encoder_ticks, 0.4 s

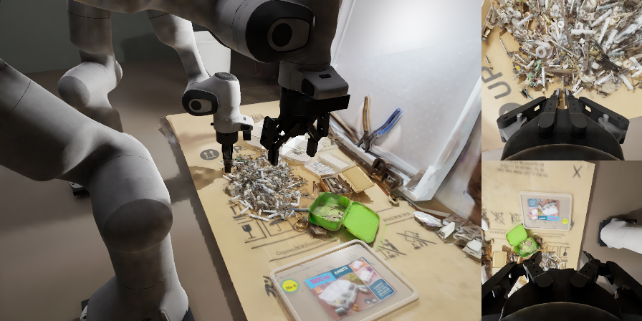R joints 0 -39 0 -153 0 112 45, 329 -303 302, -3 1 -100, -100 1 3, 85. L joints -33 11 4 -154 -1 165 -48, 363 115 26, 0 1 -100, -41 -91 -1, 11. Camera -20 -766 647, 38 76 -53, 90 -44 0
2046,1599,2051,311,2052,3317,2563,85,1678,2178,2097,301,2038,3924,1500,11

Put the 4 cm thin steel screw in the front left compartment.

2046,1599,2051,311,2052,3317,2563,85,1687,2200,2087,313,2028,3932,1521,11
